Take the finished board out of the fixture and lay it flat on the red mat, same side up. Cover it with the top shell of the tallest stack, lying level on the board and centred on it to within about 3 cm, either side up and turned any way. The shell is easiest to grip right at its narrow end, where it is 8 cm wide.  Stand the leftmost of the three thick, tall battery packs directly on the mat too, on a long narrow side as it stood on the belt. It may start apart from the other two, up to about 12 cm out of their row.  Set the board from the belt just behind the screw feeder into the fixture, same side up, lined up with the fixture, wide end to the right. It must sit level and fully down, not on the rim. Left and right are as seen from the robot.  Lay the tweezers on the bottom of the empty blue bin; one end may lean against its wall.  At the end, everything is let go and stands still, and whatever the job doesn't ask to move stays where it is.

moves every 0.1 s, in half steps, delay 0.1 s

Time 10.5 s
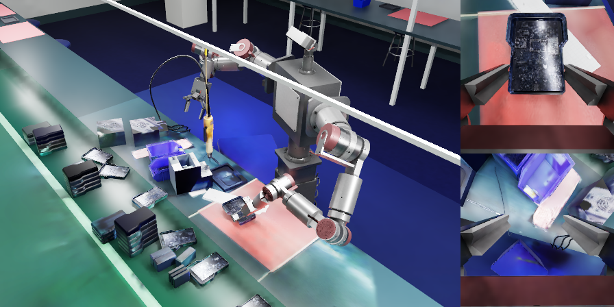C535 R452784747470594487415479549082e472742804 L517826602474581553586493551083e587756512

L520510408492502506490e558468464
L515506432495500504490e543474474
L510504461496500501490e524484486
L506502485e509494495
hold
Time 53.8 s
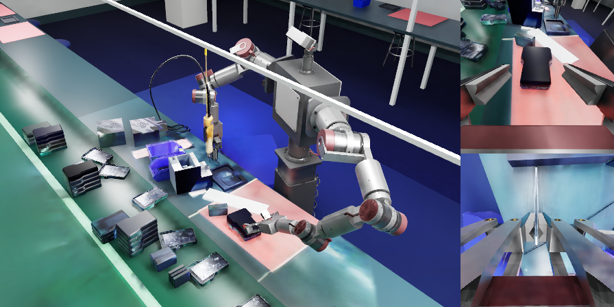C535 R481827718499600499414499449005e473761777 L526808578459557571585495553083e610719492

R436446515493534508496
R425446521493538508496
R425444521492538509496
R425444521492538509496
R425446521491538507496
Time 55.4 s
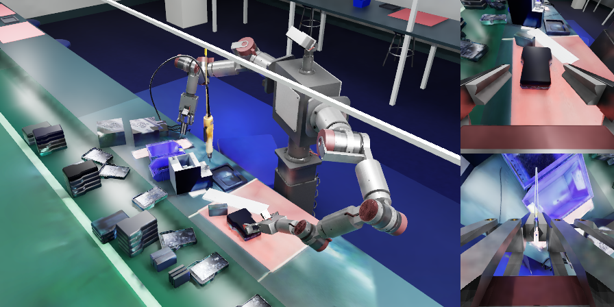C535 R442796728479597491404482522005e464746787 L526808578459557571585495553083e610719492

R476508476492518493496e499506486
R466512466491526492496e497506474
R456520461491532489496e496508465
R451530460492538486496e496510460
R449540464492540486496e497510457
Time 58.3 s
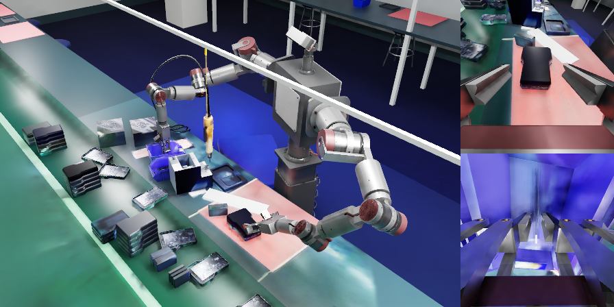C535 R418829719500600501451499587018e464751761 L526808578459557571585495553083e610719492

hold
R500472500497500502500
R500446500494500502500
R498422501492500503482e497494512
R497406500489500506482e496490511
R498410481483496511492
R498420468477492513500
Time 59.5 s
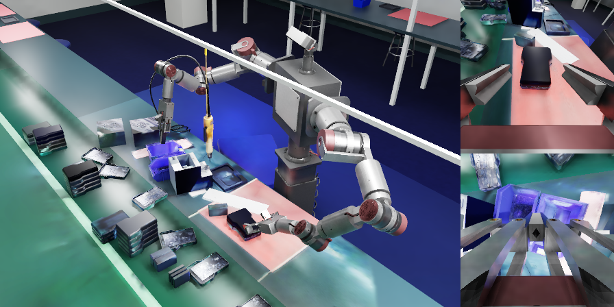C535 R418796705485594469439516578000e465751770 L526808578459557571585495553083e610719492

R500456449474486515500e519522508
R502464458479488512500
R503470465482490509500
R501484482489496506500
R500498497
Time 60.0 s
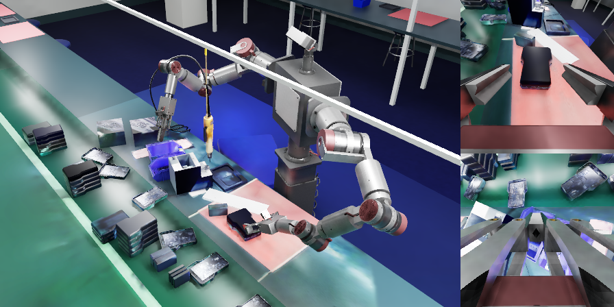C535 R417786694479584450430523567000e468754772 L526808578459557571585495553083e610719492

hold
hold
hold
R493498491e498500491
R474498470494504499500e500502474
R450496443487512500500e503506452
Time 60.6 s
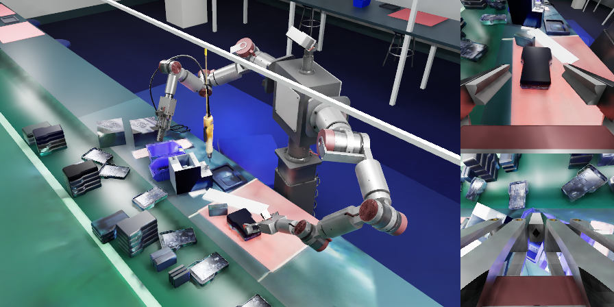C535 R416786693478583449430523567000e468755771 L526808578459557571585495553083e610719492

R436504418483516501500e507508431
R434516399486516501500e512506412
R442534388489514499500e517502395
R461550376493510498500e525496386
R489570366499506498500e534490384
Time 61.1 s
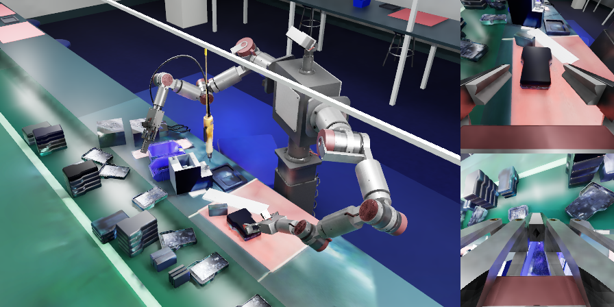C535 R399791671470577444439530573000e471756751 L526808578459557571585495553083e610719492

R521582359506498501500e541484387
R553586360511488501500e546478393
R579578364512482503500e549474403
R595566375512478506500e550478418
R597552393511478507500e545480434
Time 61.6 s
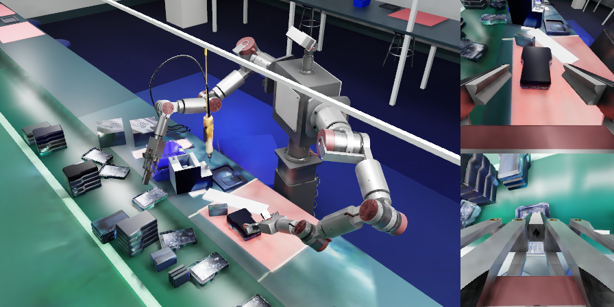C535 R408812638472581448434523571000e481752726 L526808578459557571585495553083e610719492

R581536419508482507500e534484453
R552520449505488503500e521488471
R521506478501494502500e507492487
R503498495
hold
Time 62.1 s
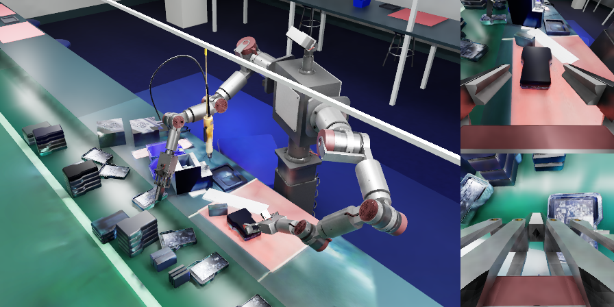C535 R422819624475582449425518564000e488749716 L526808578459557571585495553083e610719492

hold
hold
R498510504
R498522507503500500500
R498524507
R495524507503500498500
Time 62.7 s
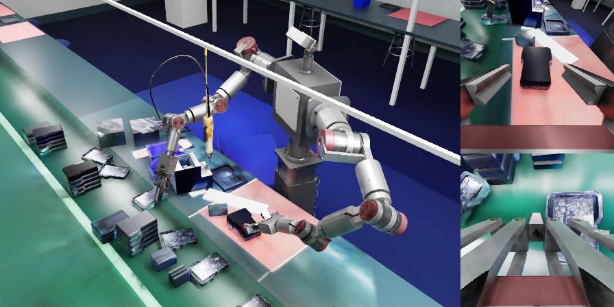C535 R422821624475582449425517564000e488749717 L526808578459557571585495553083e610719492

R492522506e488492504
R489518506498500501500
R483508508
R481506512496500501500
R474500513494500502500
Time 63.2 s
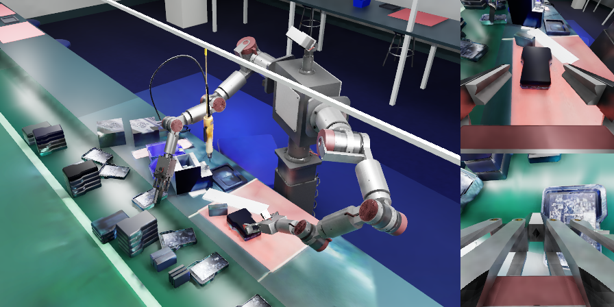C535 R419825625476582448425518564000e486748718 L526808578459557571585495553083e610719492

R476502514494502502500
R500500500500500500500
R500500500500500500500
R503498495
hold
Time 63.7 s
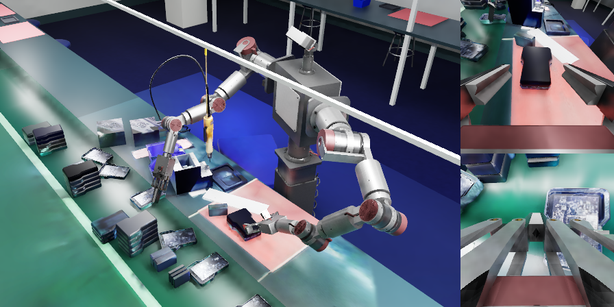C535 R418825626475581447424517563000e485749719 L526808578459557571585495553083e610719492

hold
hold
hold
R507502505505506496500
R512504509511512494500
R510502510512512496500
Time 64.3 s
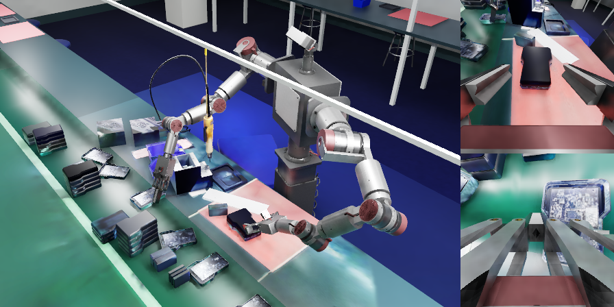C535 R418826628474583450427518566000e486750719 L526808578459557571585495553083e610719492

R507500509510510497500
R498502514506506498500
R487500515
R482500519
R482500519
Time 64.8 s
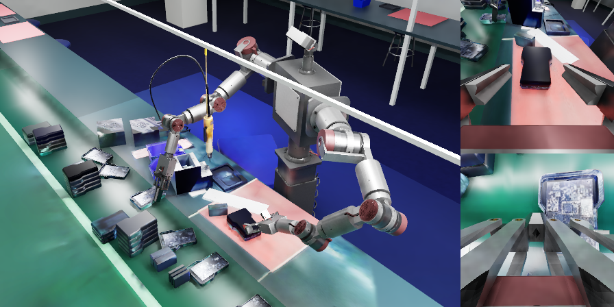C535 R419826630473586456432515571000e486747717 L526808578459557571585495553083e610719492

R482500519
R482500519
R487488513
R495474507
R490462510500498503540
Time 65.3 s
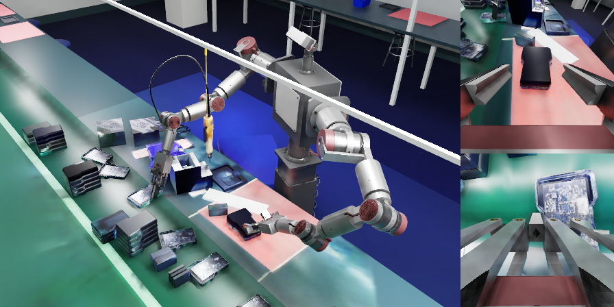C535 R415824634473586456432515572000e484748719 L526808578459557571585495553083e610719492

R485454517498494504540
R481458525498494504540
R477464529497496505540
R486482518497498502540
R496496508500500500530
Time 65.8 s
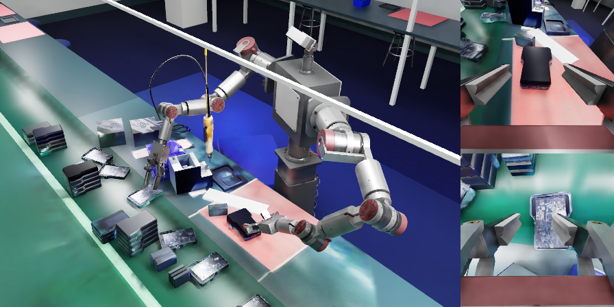C535 R411814639472584454428514568061e484750721 L526808578459557571585495553083e610719492

R501500502500500500514
R500500500
hold
hold
hold
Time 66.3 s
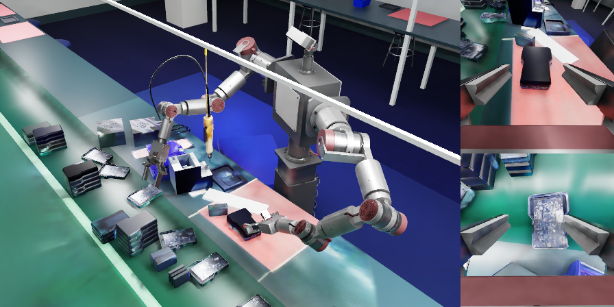C535 R410814640472584453429514569082e484750721 L526808578459557571585495553083e610719492

R494514505502500499500e497496500
R485544517504498499500e492488499
R487564523506496498500e490486500
R497554515505498496500e490486500
R501524504e493492501
R500506500
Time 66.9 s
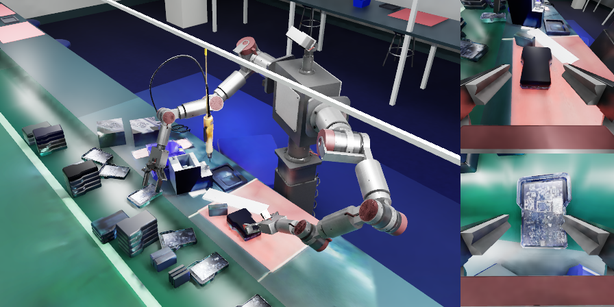C535 R409825643475586456427513567082e483749721 L526808578459557571585495553083e610719492

hold
hold
hold
R497500500
R497502500
R497502500498500501500
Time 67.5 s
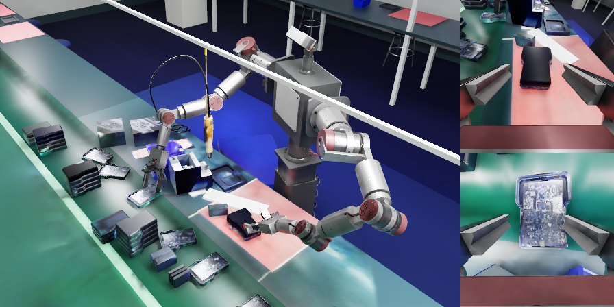C535 R409825643475586456427513567082e482748721 L526808578459557571585495553083e610719492

R496504498
R499504498
R500504500
R500506500
R500504500
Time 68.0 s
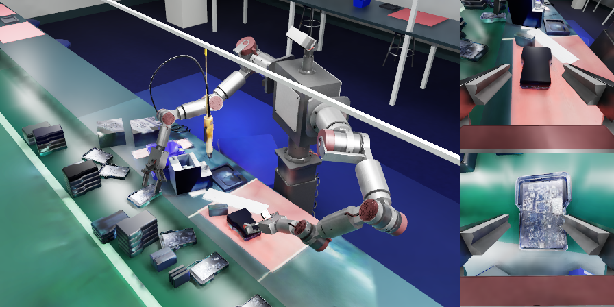C535 R408826643474586455427513567082e482749722 L526808578459557571585495553083e610719492

R500504500
R500506500
R500506500
R500504500
R498506501
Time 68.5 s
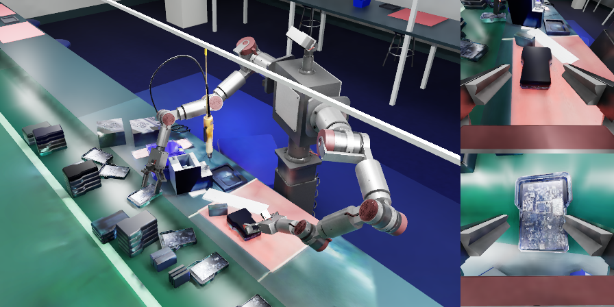C535 R408826642474585455427513567084e482749722 L526808578459557571585495553083e610719492

R498506501
R500500500
hold
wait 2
R497496502
R494490505
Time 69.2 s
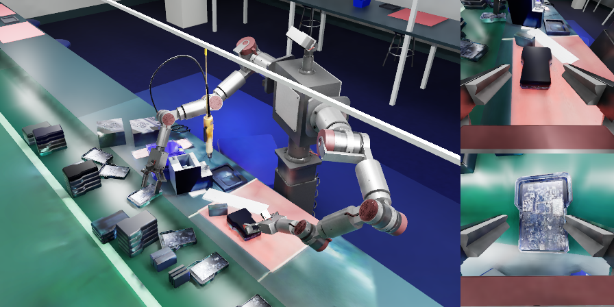C535 R408826642474585455427513567085e482748722 L526808578459557571585495553083e610719492

R489496511
R486502514
R486504514
R489502509
R494508502
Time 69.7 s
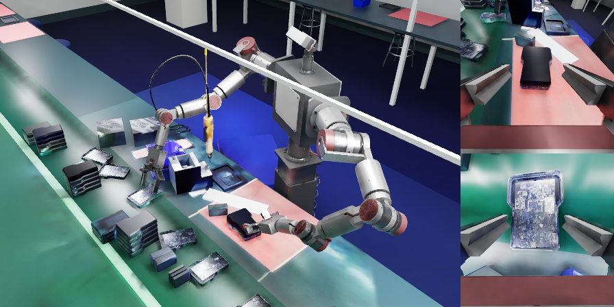C535 R406827645474586456427513567084e480748723 L526808578459557571585495553083e610719492

R499512498
R500510500
R503506498
R508504494
R508502491
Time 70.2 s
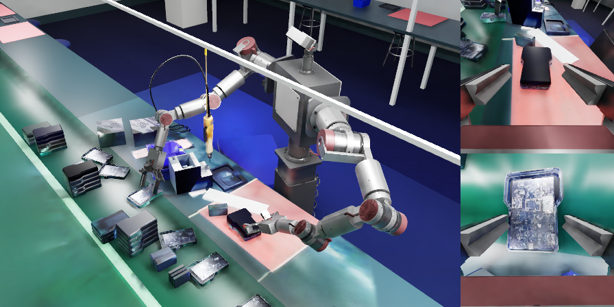C535 R405828645474586455427513567084e480748723 L526808578459557571585495553083e610719492

R507502492500502500500
R505500493
R505502493502502503500
R503504495505504506500
R505506493507504505500
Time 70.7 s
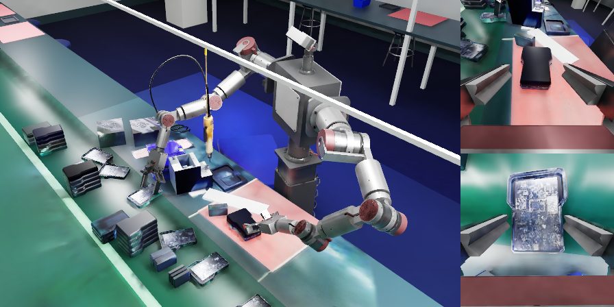C535 R406828644472586457429511569084e482748722 L526808578459557571585495553083e610719492

R506506495505504503500
R503502495504502505500
R503502495505502506500
R503504498504502505500
R503504495505502503500
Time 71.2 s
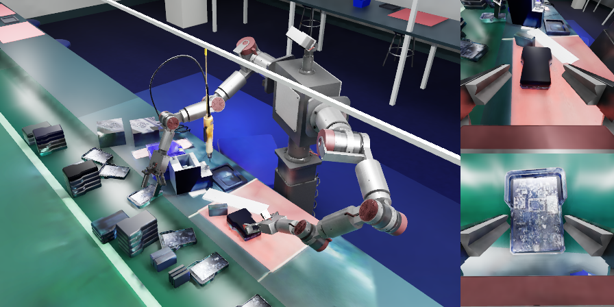C535 R407829643466586462431505572084e485749720 L526808578459557571585495553083e610719492

R502504496505502503500
R502502496504502505500
R502504496
R503506498
R502506499501502502500
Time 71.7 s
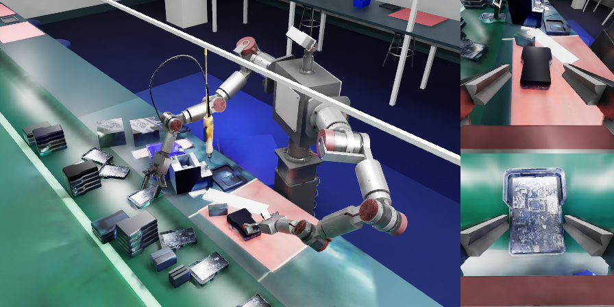C535 R407829642463586465432500574084e486749718 L526808578459557571585495553083e610719492

R500506497
R500506497
hold
hold
hold
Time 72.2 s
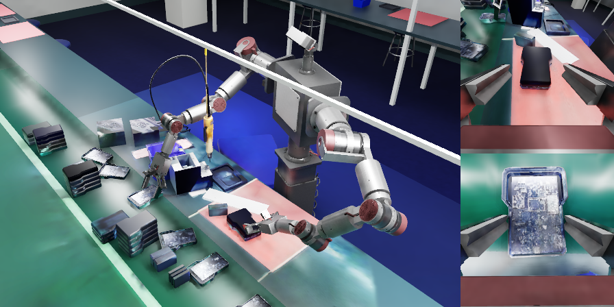C535 R407830642462586466433499574085e486749718 L526808578459557571585495553083e610719492

hold
hold
R502500499502500499460
R502500499502500499460
R500500500500500500460
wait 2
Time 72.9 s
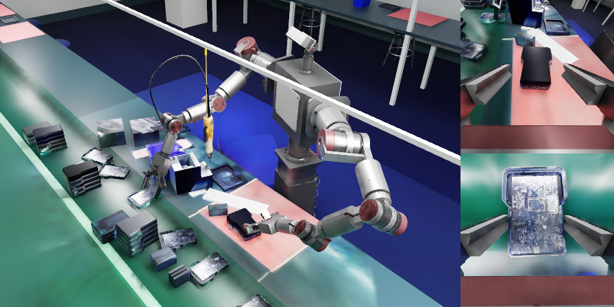C535 R407830642462586466433499574084e486748718 L526808578459557571585495553083e610719492

R500478500
R500454503500502500490
R490430516500512500490
R481414530500522500490
R480410546501526502490
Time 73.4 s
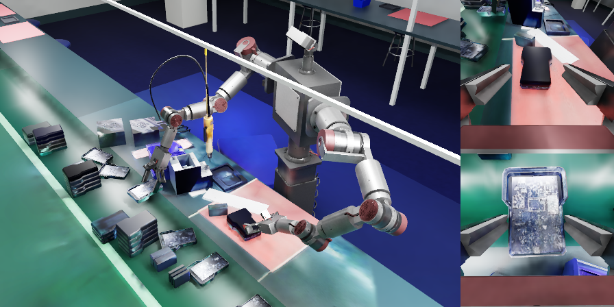C535 R406820645461587469438500578084e488749716 L526808578459557571585495553083e610719492

R485414555501528502490
R500428568500528500490
R513438579500530500490
R521446585500532497490
R521446585500530497490e496514514
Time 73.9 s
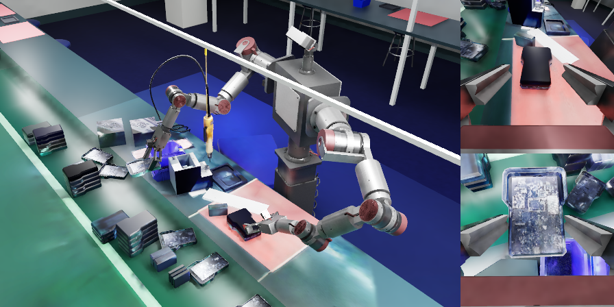C535 R405800662453586481462500592084e491750715 L526808578459557571585495553083e610719492

R520446586502530499490e486512518
R515446590503530500490
R516444589502530499490
R518444588500532497490
R515442587502532499490
